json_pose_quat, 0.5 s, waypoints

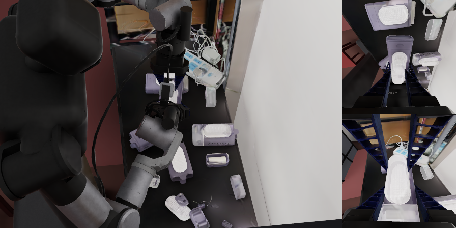R 316 151 111, 21 80 -57, 97 -26 0, 75. L 319 175 171, -6 -20 -98, 97 -25 0, 38. Camera 196 -628 1325, 8 52 -85, 99 -16 0
{"right": {"position": [0.316, 0.151, 0.111], "rotation": [0.284, -0.702, -0.540, -0.368], "gripper": 0.075}, "left": {"position": [0.319, 0.175, 0.171], "rotation": [0.064, 0.787, 0.608, -0.085], "gripper": 0.038}}

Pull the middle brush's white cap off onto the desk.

{"right": {"rotation": [0.283, -0.702, -0.540, -0.368], "gripper": 0.035}, "left": {"position": [0.327, 0.210, 0.175], "rotation": [0.058, 0.829, 0.549, -0.089], "gripper": 0.000}}
